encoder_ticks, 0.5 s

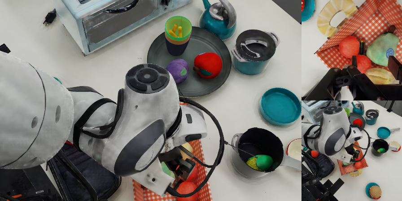R joints -10 9 1 -144 -26 155 -1, 464 -94 132, 1 -19 -98, -26 95 -19, 55. Camera 280 -258 960, 28 35 -89, 78 -63 0
1930,2150,2058,411,1758,3808,2031,55

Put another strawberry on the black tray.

1919,2206,2032,464,1737,3820,2039,56
